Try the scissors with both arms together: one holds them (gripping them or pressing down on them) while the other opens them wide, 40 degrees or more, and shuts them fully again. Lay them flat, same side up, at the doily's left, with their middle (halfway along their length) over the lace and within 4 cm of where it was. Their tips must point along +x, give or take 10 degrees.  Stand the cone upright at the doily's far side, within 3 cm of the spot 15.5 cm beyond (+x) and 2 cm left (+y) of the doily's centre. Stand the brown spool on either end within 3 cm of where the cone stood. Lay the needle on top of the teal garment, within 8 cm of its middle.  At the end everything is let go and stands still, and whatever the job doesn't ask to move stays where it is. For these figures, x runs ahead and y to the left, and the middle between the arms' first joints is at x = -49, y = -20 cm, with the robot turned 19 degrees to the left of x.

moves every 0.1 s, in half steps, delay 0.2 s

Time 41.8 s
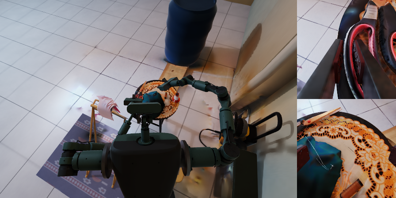C560 R525775444456576548576504565086e604688366 L464805427504566575600500495010e441765303

R504502508506494499500e498498499
R504500505
hold
hold
hold
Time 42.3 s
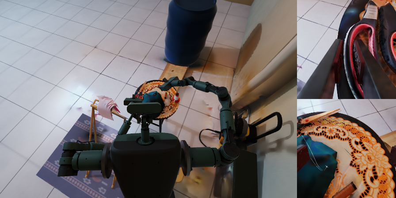C560 R526776446454574549573500568086e605689366 L463805427504566575600500495010e441765303

hold
R497512505501494498460 L497498500
R493522510501490498460 L496496502
R492526511500492503460 L494496501
R492526511500492503473 L494494501
R493528510499490502485 L494496501
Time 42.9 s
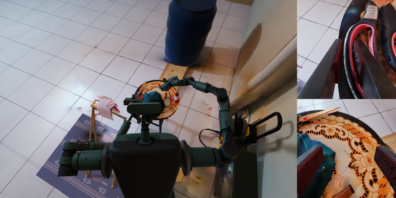C560 R525778448452574547570500571048e606694366 L463805427504567574600500495010e441766304

R491526509499490502495 L496496502
R494520505500494503500e486516502 L496496502
R494520505502494501500e483512503 L496498502
R494522508500494500500 L499502502
R494524508500492500500 L499504502
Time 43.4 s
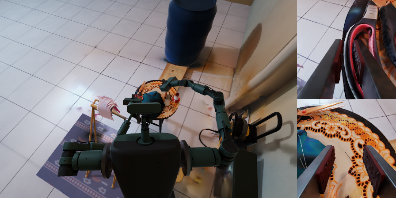C560 R523784450447573544564500577029e604704367 L462805427503567574600500495010e440766304

R493522507499492502500 L497504500
R494520505
R494518505500496503500 L499502502
R497516505502494501500 L499502502
R495514504 L499502502
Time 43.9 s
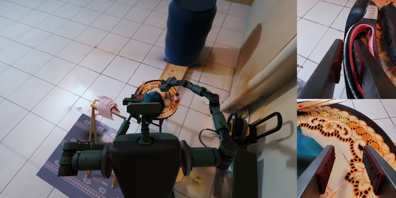C560 R522790452444572541559500581029e600710367 L461805428504567574600500495010e440766304

R496510502500498500500
R497510500
R500512500
R500510500
R500510500e484494501
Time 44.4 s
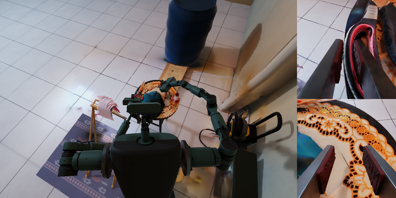C560 R521793453443572540557500582029e597713367 L461805428504567575600500495010e440766304

R499508502e484492501
R500508500
R500508500
R500508500
R500510500
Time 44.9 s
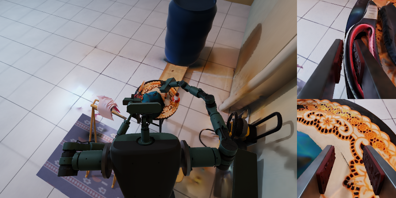C560 R521795453443572539557500582029e595713367 L461805428504567575600500495010e440766304

R500510500e483498500
R500510500e483496500
R499506502499498502500
R499506502
R498506499
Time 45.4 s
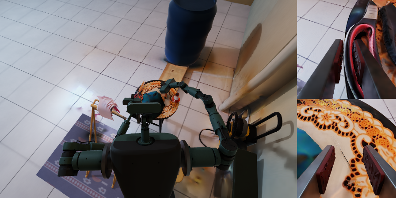C560 R521798453443572539556500583029e593713366 L461805428504567575600500495010e440766304

hold
hold
hold
L504500498
L507500497
L508502496
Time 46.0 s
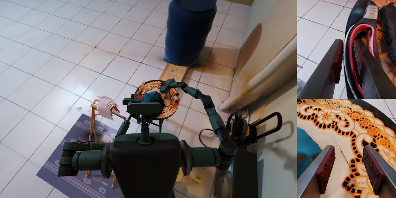C560 R521799453442572538556500583029e592714366 L461805428503567575600500495010e440766304

L508500496
L508500496
L508502496
L508502496
L508500496
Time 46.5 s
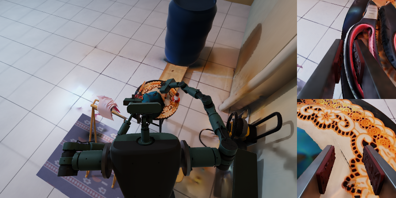C560 R521799453442572538556500583029e592714366 L463805427503566575600500496010e440766303

L504500498
hold
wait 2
L503488500
L506478499
L504484498
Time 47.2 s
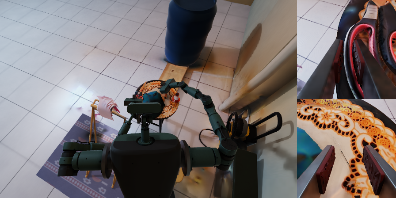C560 R521799453442572538556500583029e592714366 L464805427503567575600500496010e441765303

L495486504
L485482507
L484480508
L490492507
L495504504
